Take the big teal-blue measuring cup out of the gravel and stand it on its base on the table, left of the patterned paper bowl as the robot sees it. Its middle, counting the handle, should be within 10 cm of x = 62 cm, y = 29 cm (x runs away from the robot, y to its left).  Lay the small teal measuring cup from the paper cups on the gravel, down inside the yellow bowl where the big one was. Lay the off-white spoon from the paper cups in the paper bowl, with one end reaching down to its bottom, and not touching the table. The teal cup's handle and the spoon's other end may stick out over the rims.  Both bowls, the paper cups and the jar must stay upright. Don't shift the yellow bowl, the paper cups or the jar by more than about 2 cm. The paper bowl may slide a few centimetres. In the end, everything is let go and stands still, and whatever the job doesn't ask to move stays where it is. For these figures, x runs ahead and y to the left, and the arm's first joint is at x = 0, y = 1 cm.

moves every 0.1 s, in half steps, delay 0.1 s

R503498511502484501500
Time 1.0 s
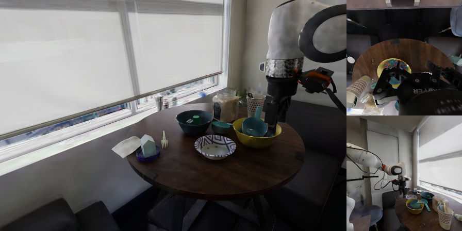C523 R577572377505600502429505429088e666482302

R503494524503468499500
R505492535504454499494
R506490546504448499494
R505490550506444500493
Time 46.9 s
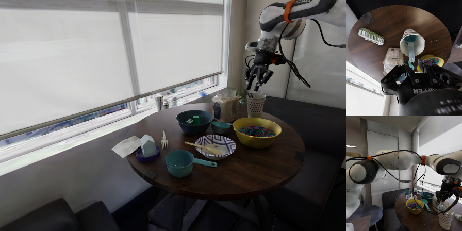C523 R590563459467592480549499413039e646503358

R495528496506500500500
R497522497506500500500
R497522495506500500500
R496522494506500500500
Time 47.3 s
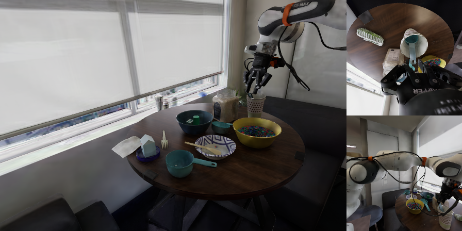C523 R589566459467592480549499413039e646503358

R496520492
R498514493
R500508494
R500504494506500500500
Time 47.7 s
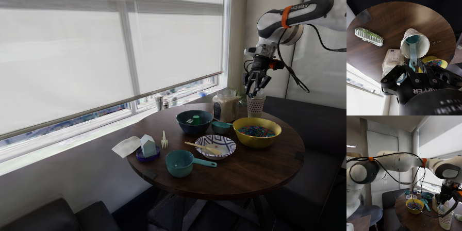C523 R589568459467592480549499413039e646502358

R500504494506500500500
R500504494506500500500
R501504492
R504508489
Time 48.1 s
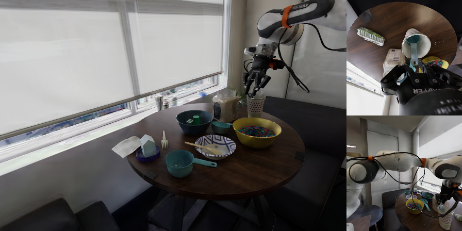C523 R588567460466593483549502413039e646502357

R505510491
R508510496
R506508500
R505504504
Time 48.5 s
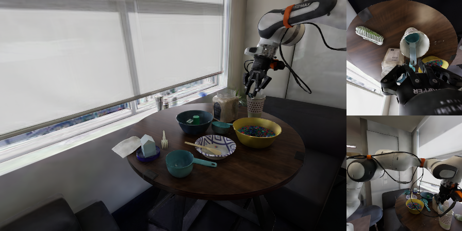C523 R588568458466592483549502413039e646500355

R503502503
R503500505
hold
hold
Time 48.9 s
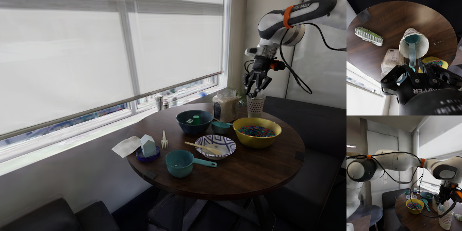C523 R589568458467593483549502413039e646500355

hold
hold
hold
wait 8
R498502499498500499462
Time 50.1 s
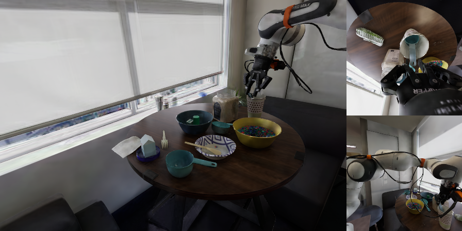C523 R589568458467593483549502413039e646500355

R498502499498500499462
R498500499498500499465
R501498498498500499475
R501498496498500499480
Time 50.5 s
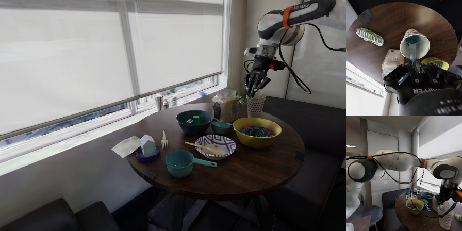C523 R588568459467593483550502413021e646501356

R501498496498500499480
R501498496498500499480
R501498496
hold
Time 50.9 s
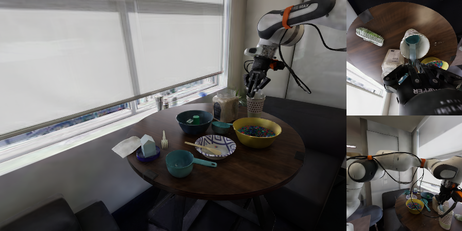C523 R588568459467593483550501413021e646501356

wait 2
R504494495
R506488489
R507476485
R509464484
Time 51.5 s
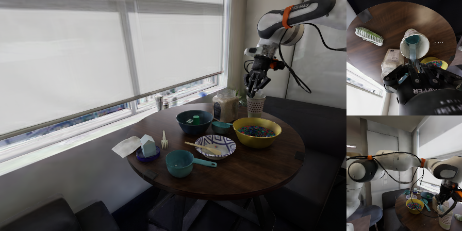C523 R589568458467593482550501414021e646501356

R509444484502502501490
R509428484504502501490
R506416487506502502490
R506410489507504504490
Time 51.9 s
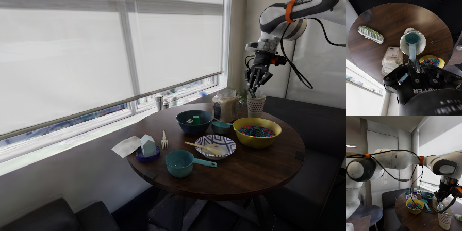C523 R589558457467593484551503414021e647499354

R505408491507504504490
R507410492507502504490
R506412494507502504490
R505412497507502504490
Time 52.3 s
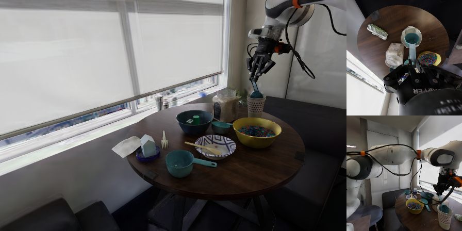C523 R589546456466593487550507414021e648497352

R503440497
R503464499
R503486499
R503498499
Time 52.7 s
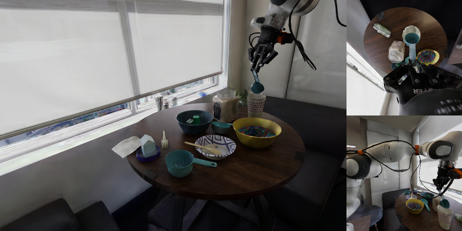C523 R590539456465593490550510414021e648497351

hold
hold
hold
hold
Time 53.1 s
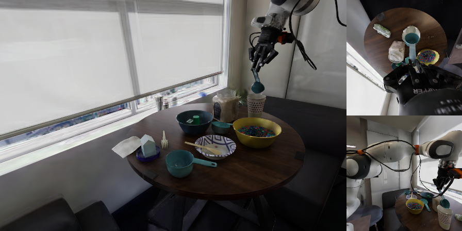C523 R590539457465593490550509414021e648497351

R497500497
R496500494
R495500496
R497500497
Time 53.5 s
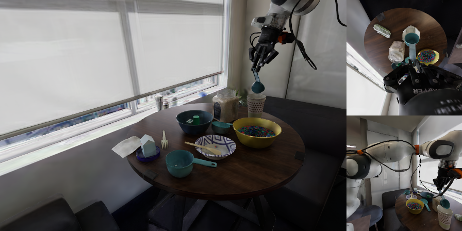C523 R590539456465593490549509414021e648497351

hold
hold
hold
R486504472506500489490
R473508447512498476490
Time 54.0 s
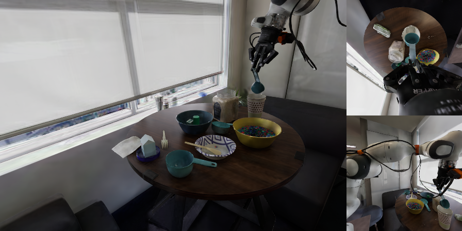C523 R590539456465593489550509414021e648496350

R471508447515498473490
R461508433521498469490
R462512427524498466490
R473514439522500469490
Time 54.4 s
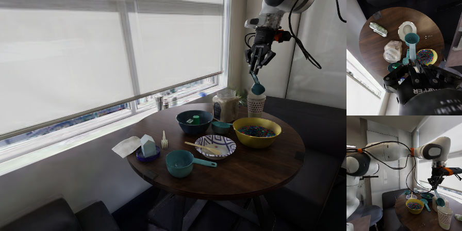C523 R584540447480598495552506415021e647492343

R473520435522500471490
R475524435521500473490
R472530430521500473490
R482522452517500480490
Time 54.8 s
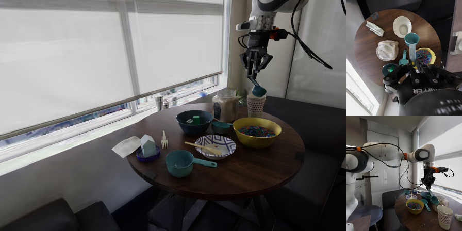C523 R578544436495600502554505416021e646489335

R480524452516500484490
R478526451515500486490
R474532443515500486490
R477526455514500490490
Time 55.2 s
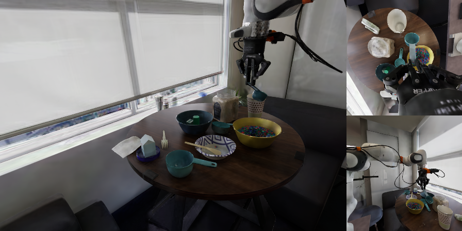C523 R573548426504600506555503416021e646487329

R474526452514498490490
R474528452514498490490
R470534444514500488490
R474526458513500492490
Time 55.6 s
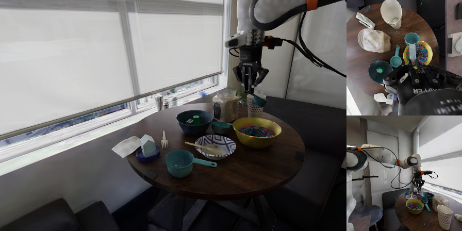C523 R569553417510599510556502417021e646486325

R472526457513500492490
R470528455513500492490
R466532449514500490490
R470524461513498492490
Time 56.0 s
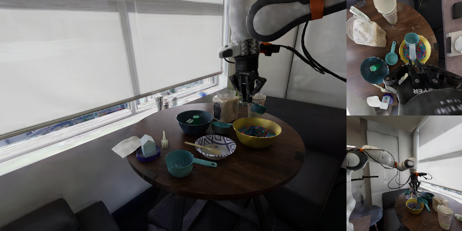C523 R564559407516598512556501417021e646485323

R470530461513498494490
R468536462513498494490
R469542461513500494490
R470552469512500495490
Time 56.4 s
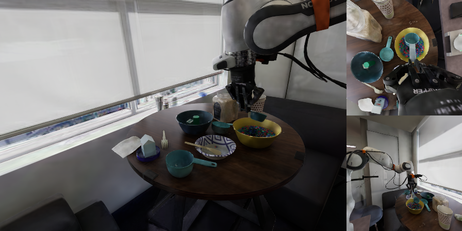C523 R560565398521597516557501418021e644485321

R474556481511500499490
R479554493508500501490
R484542505506500502490
R487534513506500502490
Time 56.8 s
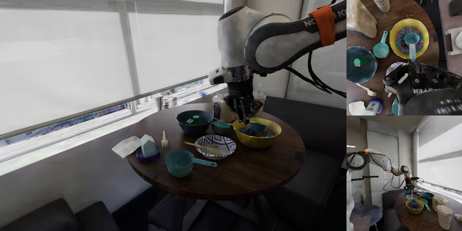C523 R558573393523596517557501418021e643486321

R486528517508498502490
R488526517508498502490
R488522517506500502490
R487520515506500502490
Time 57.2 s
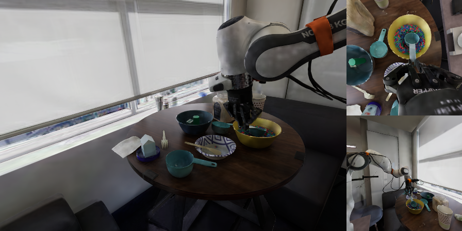C523 R558577393523596517557501418021e643486321

R486518517505500504490
R489520515505500504490
R489518515
R491516516
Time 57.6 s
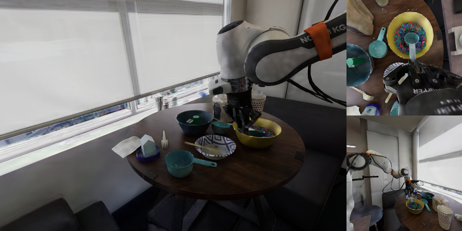C523 R557580393522596518557502418021e642486322

R491512516506500502518
R491508516506500502518
R491508516506500502518
R491506516506500502509
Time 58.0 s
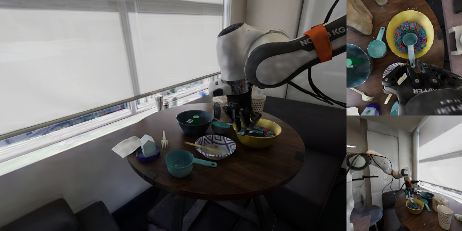C523 R558581393522596518557502418038e642486322

R488502517
R491502516
R493500510
R496500507
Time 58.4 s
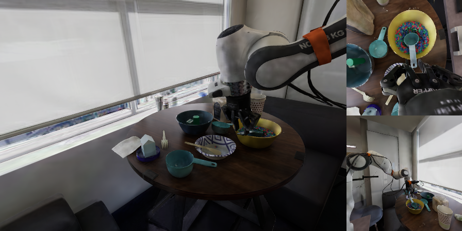C523 R557581395522596520557504418038e642486322

R497498503
R497496503
R497496501
R497496501
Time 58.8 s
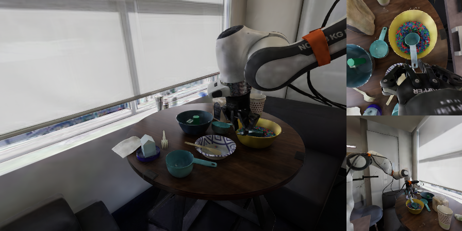C523 R556581395521596520557505418038e642486322

hold
hold
hold
hold
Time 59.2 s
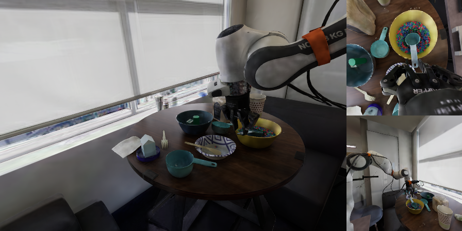C523 R556581395521596520557505418038e641486322

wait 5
R499470496
R496442492
R495412490498500499520
R494392487498498499520
R499380485498498499540
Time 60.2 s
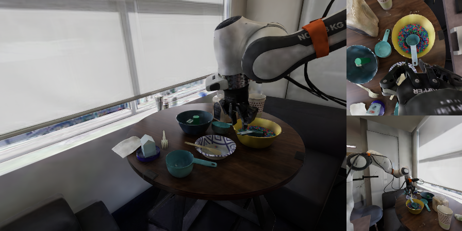C523 R554570396522595522556506417055e642486321

R499376483496496501538
R501412484494496500529
R500450485494496500519
R500484485492496499510
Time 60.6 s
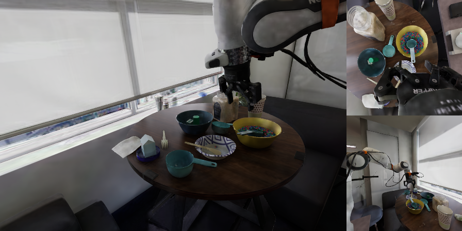C523 R554556396522595523555507417088e643486320

R501502484492494499500
R501506484492494499500
R500506485492494499500
R500504485494496500500
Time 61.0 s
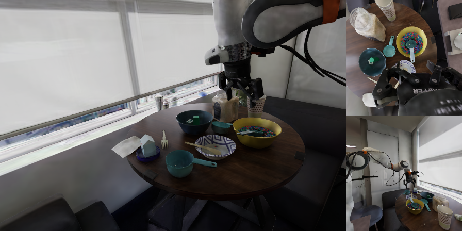C523 R554556395522595522556506418089e643486320

R501502490
R501500496
hold
R504500501
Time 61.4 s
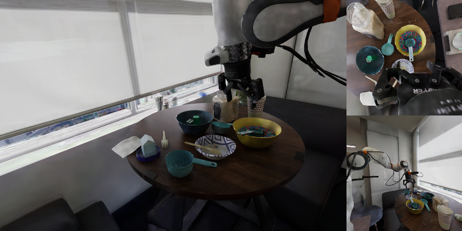C523 R554557394522595520557504418089e643486320

R504500501
hold
hold
hold
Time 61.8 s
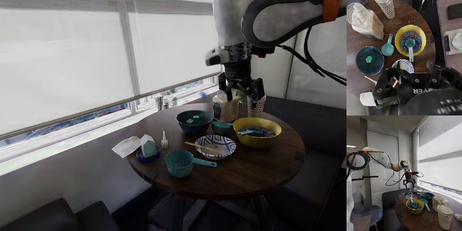C523 R554556394522595520557504418089e643486320

hold
hold
hold
hold
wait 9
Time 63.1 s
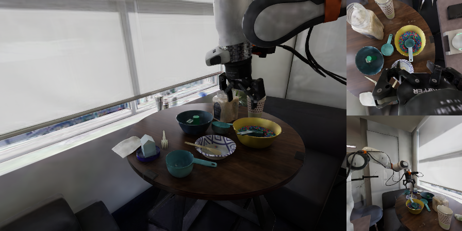C523 R555556393522595520557504418089e643485320

done
